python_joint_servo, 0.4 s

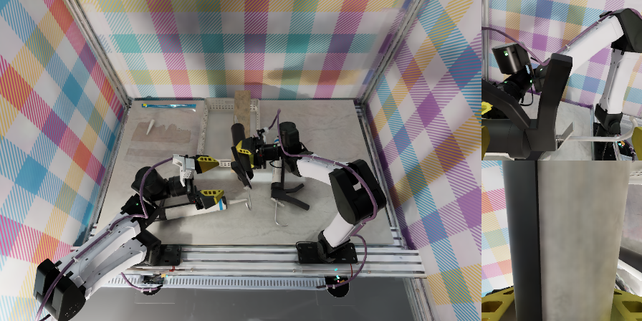R joints 25 94 48 24 -61 81, 298 -6 201, 4 98 -18, -18 -17 -97, 49. L joints -35 41 24 22 44 -13, 155 58 308, 19 -98 6, -97 -18 18, 99. Camera -189 -9 980, 51 0 -86, -1 -100 -1
right.servo_j([0.445, 1.632, 0.831, 0.425, -1.063, 1.411])
right.gripper.move(0.049)
left.servo_j([-0.606, 0.708, 0.420, 0.382, 0.773, -0.235])
left.gripper.move(0.099)

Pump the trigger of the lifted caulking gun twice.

right.servo_j([0.473, 1.592, 0.800, 0.633, -1.094, 1.493])
right.gripper.move(0.006)
left.servo_j([-0.642, 0.671, 0.402, 0.359, 0.738, -0.258])
left.gripper.move(0.100)
